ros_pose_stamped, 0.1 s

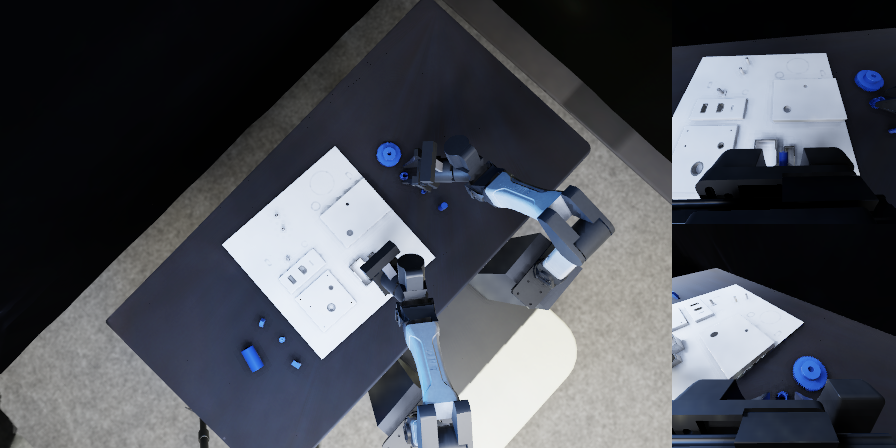R 425 -204 27, 69 50 -51, 59 -81 -1, 37. L 328 24 42, 69 -6 -72, -12 -99 -3, 11. Camera 402 99 1428, 5 -6 -100, -75 -66 0
right_pose: {position: {x: 0.4248, y: -0.2039, z: 0.0270}, orientation: {x: -0.828, y: -0.266, z: -0.468, w: 0.154}}
right_gripper: {position: 0.0374}
left_pose: {position: {x: 0.3284, y: 0.0240, z: 0.0422}, orientation: {x: 0.925, y: -0.060, z: 0.376, w: 0.006}}
left_gripper: {position: 0.0111}

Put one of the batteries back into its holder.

right_pose: {position: {x: 0.4247, y: -0.2038, z: 0.0268}, orientation: {x: -0.828, y: -0.266, z: -0.469, w: 0.154}}
right_gripper: {position: 0.0373}
left_pose: {position: {x: 0.3361, y: 0.0191, z: 0.0482}, orientation: {x: 0.920, y: -0.054, z: 0.387, w: 0.011}}
left_gripper: {position: 0.0000}
